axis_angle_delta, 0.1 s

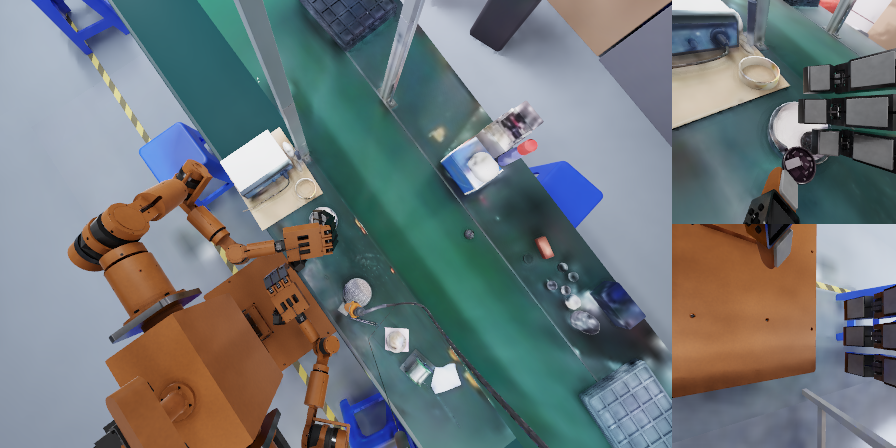R 87 44 -167, -16 -9 -98, -77 -61 19, 92, tips -130 -40 142, -196 -142 126, -175 -174 122, -148 -199 110. L 377 164 66, -1 49 -87, 94 30 16, 34, tips -131 63 127, -140 111 122, -103 126 124, -80 152 113. Camera 424 53 1168, 5 8 -100, 81 -58 -1

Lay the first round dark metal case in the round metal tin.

right position: 0.0 0.0 0.0; rotation: 0.66 -0.58 0.48 0.1; gripper: 9.1; thumb: 0.0 0.0 0.0; index: 0.0 0.0 0.0; middle: -0.1 -0.1 0.0; ring: 0.0 0.0 0.0
left position: 3.7 3.5 0.0; rotation: 0.66 -0.31 0.69 0.5; gripper: 3.3; thumb: 0.1 -0.1 0.1; index: -0.1 0.1 0.0; middle: 0.0 0.0 0.0
